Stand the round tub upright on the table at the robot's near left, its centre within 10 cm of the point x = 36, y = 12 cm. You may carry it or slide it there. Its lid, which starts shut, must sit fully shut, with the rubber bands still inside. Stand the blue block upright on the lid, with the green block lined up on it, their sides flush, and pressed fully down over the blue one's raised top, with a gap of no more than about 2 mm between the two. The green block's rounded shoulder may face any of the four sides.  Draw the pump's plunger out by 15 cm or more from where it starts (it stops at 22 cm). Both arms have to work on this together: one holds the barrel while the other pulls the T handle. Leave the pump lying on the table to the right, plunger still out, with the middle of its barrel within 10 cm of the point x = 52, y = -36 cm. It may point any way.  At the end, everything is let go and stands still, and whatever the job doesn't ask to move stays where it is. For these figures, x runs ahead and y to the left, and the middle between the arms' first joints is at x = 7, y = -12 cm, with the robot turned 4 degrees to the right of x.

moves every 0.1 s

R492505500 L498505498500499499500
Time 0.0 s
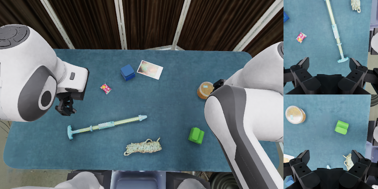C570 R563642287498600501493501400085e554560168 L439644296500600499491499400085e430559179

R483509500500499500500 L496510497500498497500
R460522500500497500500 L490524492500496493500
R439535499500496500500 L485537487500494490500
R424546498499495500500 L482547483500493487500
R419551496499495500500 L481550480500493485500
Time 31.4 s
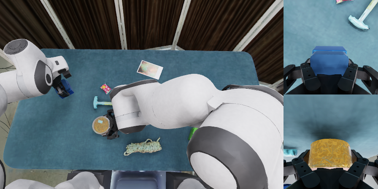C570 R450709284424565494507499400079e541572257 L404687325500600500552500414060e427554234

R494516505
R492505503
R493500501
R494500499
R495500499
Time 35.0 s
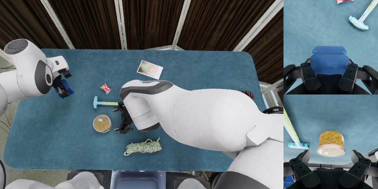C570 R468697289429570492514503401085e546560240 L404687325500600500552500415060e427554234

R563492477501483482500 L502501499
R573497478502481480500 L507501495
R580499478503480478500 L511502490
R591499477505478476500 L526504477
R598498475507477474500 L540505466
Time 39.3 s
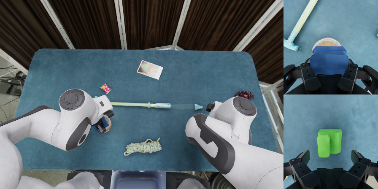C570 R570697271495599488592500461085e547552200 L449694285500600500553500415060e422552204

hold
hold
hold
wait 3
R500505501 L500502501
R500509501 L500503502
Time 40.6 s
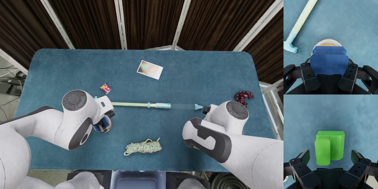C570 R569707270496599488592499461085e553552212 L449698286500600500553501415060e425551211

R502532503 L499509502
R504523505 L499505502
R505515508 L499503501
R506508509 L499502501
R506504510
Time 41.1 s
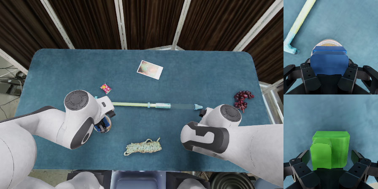C570 R568714269495599486592499461085e559553223 L449700286499600500553500415060e427551214

R507502510
R507501509
R507502508
R507502508
R505502507
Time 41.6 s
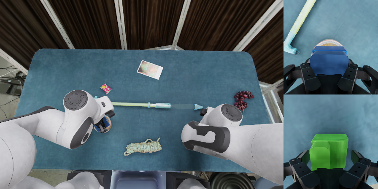C570 R569714270495599487592499461085e559553224 L449700287500600500552500415060e427551214

R503502505
R500502503
hold
hold
hold
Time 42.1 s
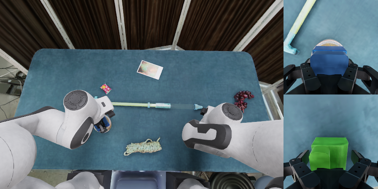C570 R569715271495599488592500461085e560554225 L449700287500600500552500415060e427551215

hold
hold
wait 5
R501499499500500500460 L500499500500500500525
R501499499500500500460 L500499500500500500525
R501499499500500500460 L500499500500500500525
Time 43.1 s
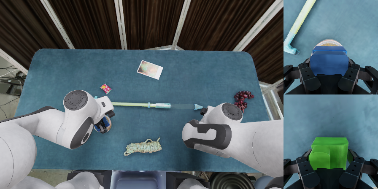C570 R569715271495599488592500461069e560554226 L449700287500600500552500415065e427551215

R501499499500500500460 L500499500500500500520
R501496498500500500460 L500499500500500500509
R501497497500500500460
R501497497500500500460
R501497497
R501497497
R501497497
R501497497
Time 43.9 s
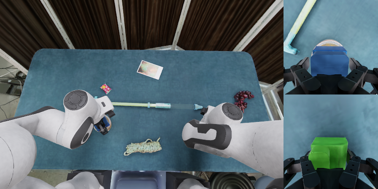C570 R570714272495599488592500461060e560554225 L449700287500600500552500415085e426551214

R500497497
R500488496 L500491499
R500479497 L500482499
R493460499 L499462499
R487445501 L498443499
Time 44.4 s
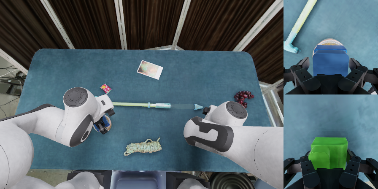C570 R570709270494599486592500460060e556553217 L449697287499600498552499415085e425552211

R467444505502503499490 L488438500
R452449508503506498490 L478442499503500498500
R432462508503510498490 L455457499503499499500
R419475507501512498490 L437471499
R411483506500513499490 L421481501
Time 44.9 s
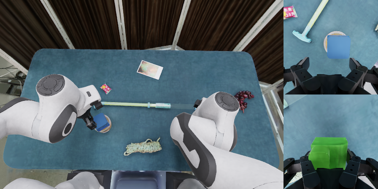C570 R551692274494599489588500452060e544553193 L438680289502600499553498415085e418555191

R409487508499513500490 L414485502
R407486511499513501490 L412486504
R405485514499513502490 L413485504
R403485515499514502490 L417485504
R401487514498514503490 L421487504500501503500
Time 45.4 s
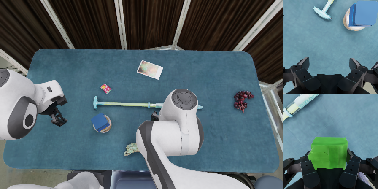C570 R520686277495600493580500440060e543554189 L409675292504600502553499415085e418557187

R399489514496514504490 L431491503499501504500
R397490513495514504490 L440495502497500504500
R396491513495514505490 L455499501496500505500
R397491513495513504490 L465501500496500505500
R398492515495513503490 L476503498496501505500
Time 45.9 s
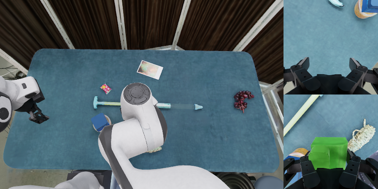C570 R487680280494600495569501427060e541553198 L393672295504600503553500415085e417556189

R399492517495513503490 L483503497496501505500
R400492518495514504490 L487503496497501504500
R401493519495514505490 L489502495497500504500
R418503517495512506490 L489502495497500504500
R434513513494510506490 L489502495497500504500
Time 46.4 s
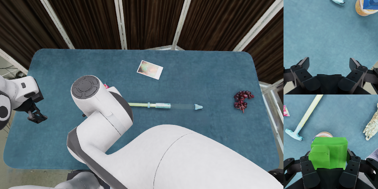C570 R457675285493600497558502418060e541554220 L391672295503600501552500415085e417556191

R455524508494507505490 L490502496498500503500
R470530506495505504490 L493501497
R479527506497503503490 L496501499
R483522505498502502490
R484514505499502502490
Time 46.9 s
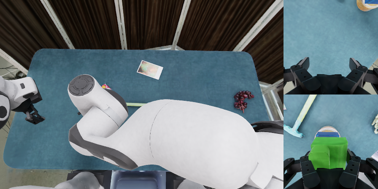C570 R452682286491599493555499416060e541558234 L389672294500600500552500415085e418555192

R484509505499502502490
R485506505499502502490
R485505505500502502490
R486506505500502502490
R486506505499502502490
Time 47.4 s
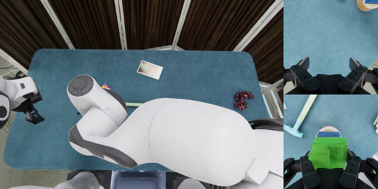C570 R451683286491599494554500416060e540559235 L389672294500600500552500415085e418555192

R487506503499502502490
R491506502
R495505501
R498503501
hold
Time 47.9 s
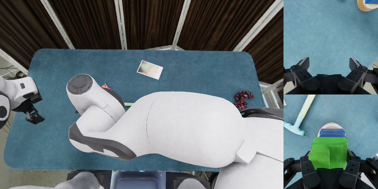C570 R447685287489599492553499415060e540561239 L389672294500600500553500415085e418555192

R501498500
R501497499
R502497499
R502497499
R503497500
R503497500
R503497500
R503498500
R503499499
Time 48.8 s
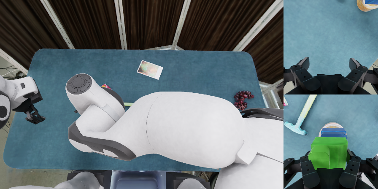C570 R447684287489599493553500415060e540560239 L389672294500600500553500415085e417555192

R503500498
R503501497
R503502497
R503502497
R502501498
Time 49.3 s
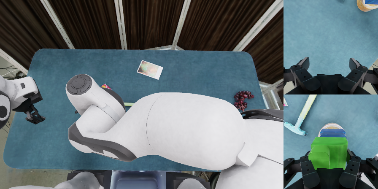C570 R448684287489599493553500415060e540560238 L389672294500600500553500415085e417555192

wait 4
R502500500
R505501500
R505503499
R505505499
R504505500
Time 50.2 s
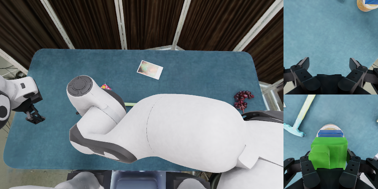C570 R449685286490599493553499415060e540560238 L389672294500600500553500415085e417555192

R502505501
R501505502
R500505503
R500506503
R499506503
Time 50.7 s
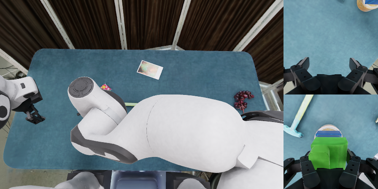C570 R450686286491599493553499415060e540560238 L389672294500600500553500415085e417555192

R499507503
R499507503
R499507503
R498506504
R498505504
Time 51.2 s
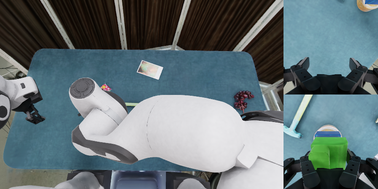C570 R450687285490599493553499415060e540560238 L389672294500600500553500415085e417555192

R498505504
R498505504
R498505503
R498505502
R497504500
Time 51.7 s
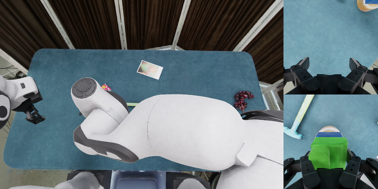C570 R450687286489599494553500415060e540560238 L389672294500600500553500415085e417555192

R497503500
R497502499
R498501499
R498501499
R498501499
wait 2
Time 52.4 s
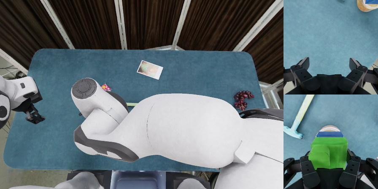C570 R450688286489599494553501415060e540560239 L389672294500600500553500415085e417555192

hold
hold
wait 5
R501501500
R501502500
R501503500
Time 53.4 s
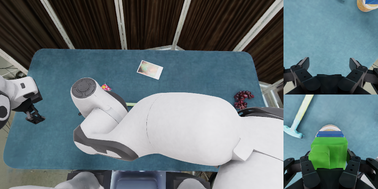C570 R449688286489599493553500415060e540561240 L389672294500600500553500415085e417555192

R501504500
R502506500
R502508500
R501509500
R501510501
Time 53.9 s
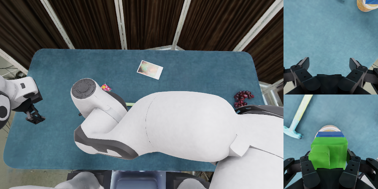C570 R449689286490599493553500415060e539561241 L389672294500600500553500415085e417555192

R500509501
R500508501
R500505502
R500502503
R500502503
R500502503
R500502503
R500502503
R500502503
R500502503
R500502503
R500502503
R500502503
R500502503
R500502503
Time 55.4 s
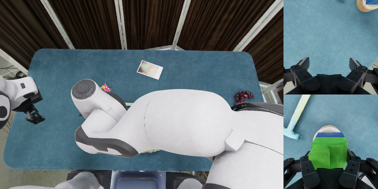C570 R449691286490599492553499415060e539562242 L389672294500600500553500415085e417555192

R500502503501501502525
R500502503501501502525
R500502503501501502525
R500502503501501502519
R501499504502500501507
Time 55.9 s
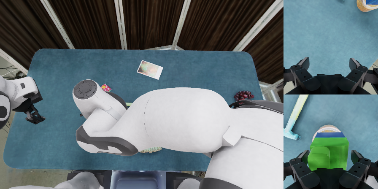C570 R449693286489599491553498415084e539563244 L389672294500600500553500415085e417555192

R501496503
R502495502
R502495501
R502495500
R503495500
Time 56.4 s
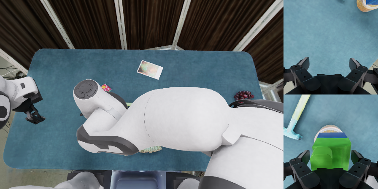C570 R449693287488599492553500415084e539563244 L389672294500600500553500415085e417555192

R503496500
R503497499
R503490498
R503483498
R502461498
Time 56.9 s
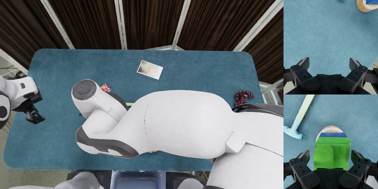C570 R449690287489599495553501415084e539561240 L389672294500600500553500415085e417555192

R502441497
R503429498
R503423500
R502433500
R501444499497499501500
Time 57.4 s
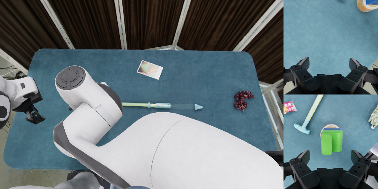C570 R450667287491600497552502415084e540555223 L389672294500600500553500415085e417555192

R499462498496499502500
R498475498495498502500
R496487498494498503500
R495493498494498503500
R495496498494498503500
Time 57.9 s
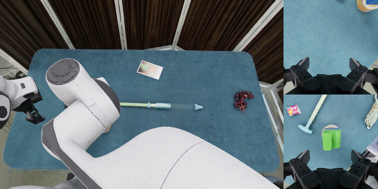C570 R451659287492600498552503414084e540553216 L389672294500600500553500415085e417555192

R495496498494498503500
R494496497494498503500
R494496497494498503500
R494496499495498503500
R495498500497499502500
